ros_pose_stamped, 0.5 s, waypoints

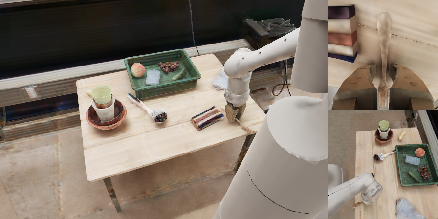R 414 -241 14, -20 -6 -98, 30 -95 0, 46. Camera -108 255 754, 65 -22 -72, -31 -95 0
pose: {position: {x: 0.4143, y: -0.2413, z: 0.0142}, orientation: {x: 0.983, y: 0.151, z: -0.102, w: 0.014}}
gripper: {position: 0.0465}

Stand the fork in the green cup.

pose: {position: {x: 0.4148, y: -0.2409, z: 0.0145}, orientation: {x: 0.983, y: 0.152, z: -0.102, w: 0.014}}
gripper: {position: 0.0000}
